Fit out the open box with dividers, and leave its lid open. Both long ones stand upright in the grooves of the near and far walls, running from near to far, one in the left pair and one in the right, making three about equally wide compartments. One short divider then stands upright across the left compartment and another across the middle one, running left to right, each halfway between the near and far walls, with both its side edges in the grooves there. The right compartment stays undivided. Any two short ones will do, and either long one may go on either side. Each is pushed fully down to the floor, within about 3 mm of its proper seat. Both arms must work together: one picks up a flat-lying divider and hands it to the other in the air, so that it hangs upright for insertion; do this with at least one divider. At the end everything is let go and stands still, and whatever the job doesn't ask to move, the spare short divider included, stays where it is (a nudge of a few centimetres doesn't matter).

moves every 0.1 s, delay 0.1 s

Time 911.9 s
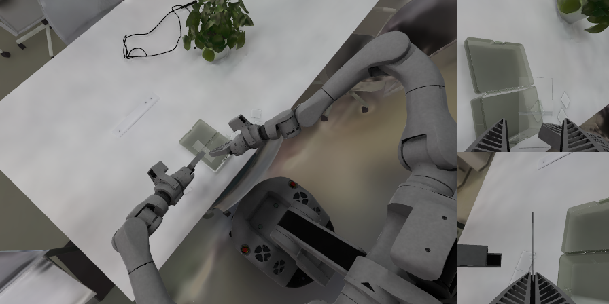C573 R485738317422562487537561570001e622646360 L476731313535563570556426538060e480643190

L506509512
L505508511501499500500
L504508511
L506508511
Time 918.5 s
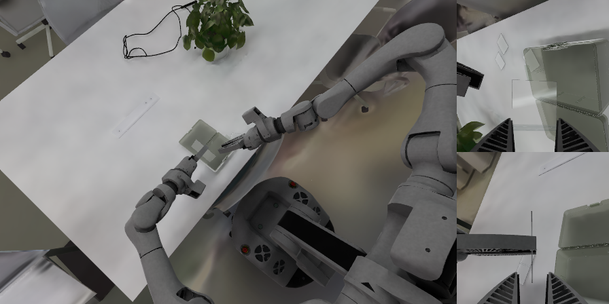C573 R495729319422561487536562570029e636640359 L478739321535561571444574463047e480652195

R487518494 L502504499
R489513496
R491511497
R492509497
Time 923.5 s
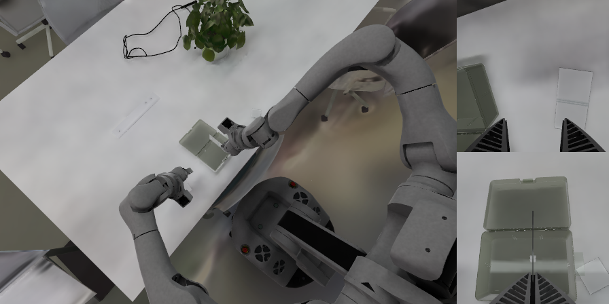C573 R498746328468593519563506577001e593630354 L457755298508594532423526442059e479641206

R504516501502501495500 L488512493491502507500e503493524
R505519500501501495500 L488512493491502507500
R505512499500501496500 L490501501496501504500
R504506499e494496496 L493502501496500503500
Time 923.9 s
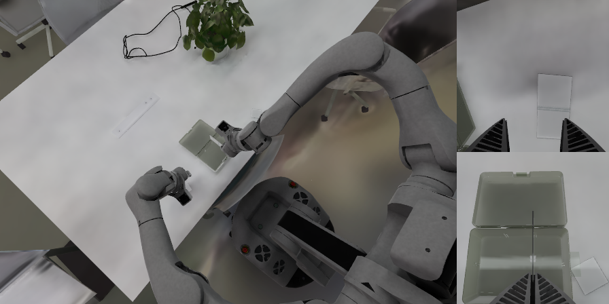C573 R498751329473594523564500577001e588631351 L453760295501598521420514441059e480640213

R502502499e496493497 L493505496495501504500
L495505496495502503500
L495504496496501503500e504492515
L496503498497501502500e504490514
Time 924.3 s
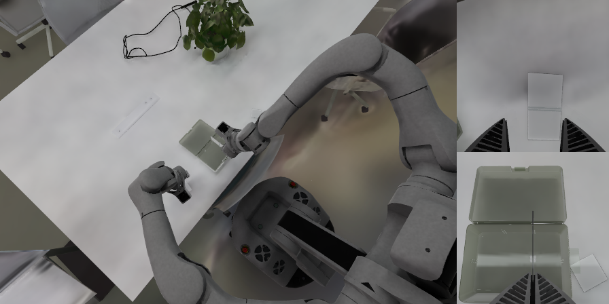C573 R499752329475594523564499577001e586631350 L451763293497599515420507441059e481639218

L493497505499500503500
L493499503498500503500
L495501500497501502500
L495501499497501502500
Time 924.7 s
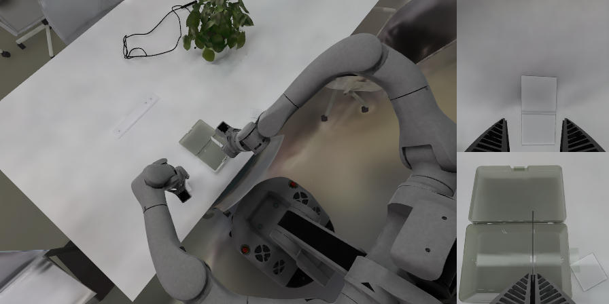C573 R499752329475594522564499577001e586630350 L449764293495599512419503441059e482638222

L498500499
L498499499
L498499498
L498499498
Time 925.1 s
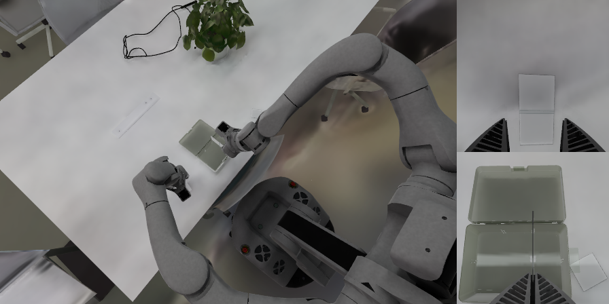C573 R499752329475594522564499577001e586630350 L449765293494599510419501441059e483638224

L499499498
L498499498
L499498499
L499499499
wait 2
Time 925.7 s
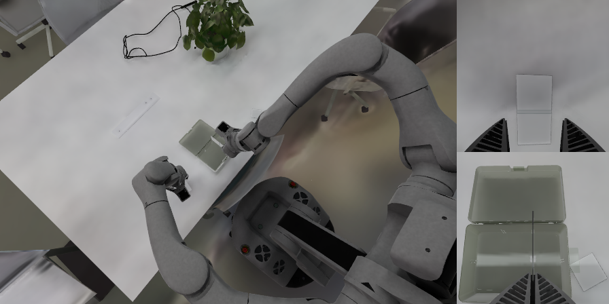C573 R499752329475594522564499577001e586630350 L448765292493599509419500442059e483638224

hold
R500505500
R500509500
R501510500501499500500
R500506500
R499505500
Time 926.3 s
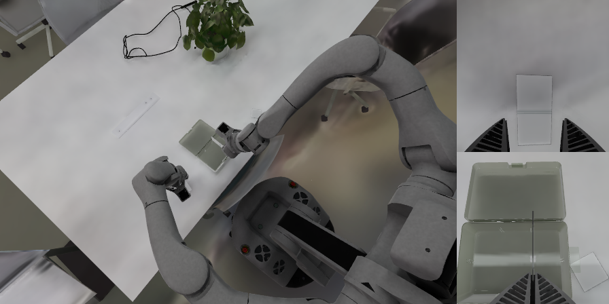C573 R500754329475594523564499576001e586632350 L449765292493599509419500442059e483638224

R499506500
R499506501
R499506500
R499506500
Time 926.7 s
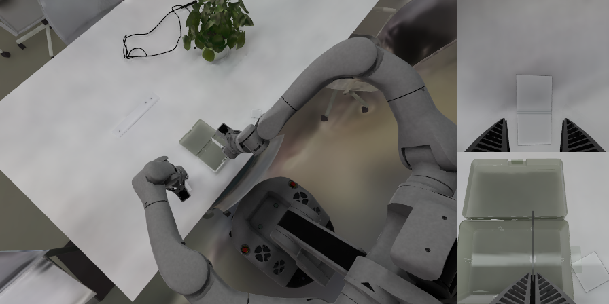C573 R500756329475594523564499577001e585633350 L448765292493599509419500442059e483638224

R499505500
R498503501
R498501501
hold
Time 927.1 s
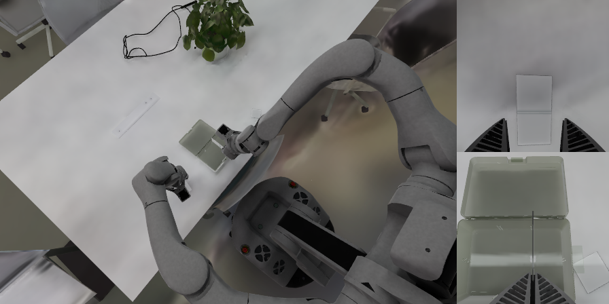C573 R499758329475594523564499577001e585634350 L448765292493599509419500442060e483638224

hold
hold
hold
hold
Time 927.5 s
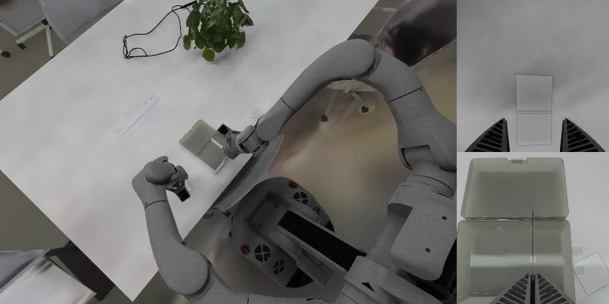C573 R499758329475594523564499577001e585634350 L448765292493599509419500442060e483638224

hold
R501502499
R501503499
R501504499
R500504500
R499503501
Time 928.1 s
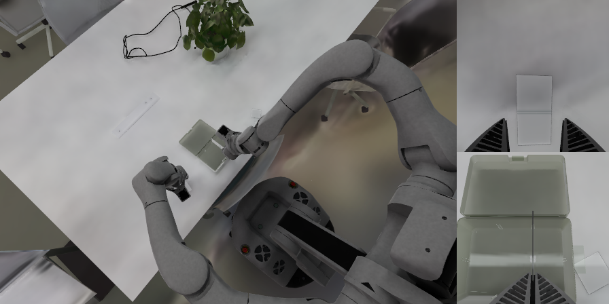C573 R500759329475594523564498577001e585634350 L448765292493599509419500442060e483638224

R499503501
R499503501
R500503501
R500502501
